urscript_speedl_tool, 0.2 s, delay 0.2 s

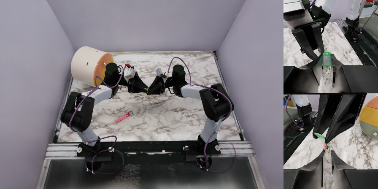R 36 766 460, -95 1 -31, -31 2 95, 15. L 19 716 450, 97 0 -24, -24 -2 -97, 20. Camera 954, 0 87 50, 100 0 0

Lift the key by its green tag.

speedl(in_tool([-0.004, -0.002, 0.000, 0.00, 0.00, 0.00]), a=5) # right
rq_move(209) # right
speedl(in_tool([0.000, 0.000, 0.000, 0.00, 0.00, 0.00]), a=5) # left
rq_move(211) # left
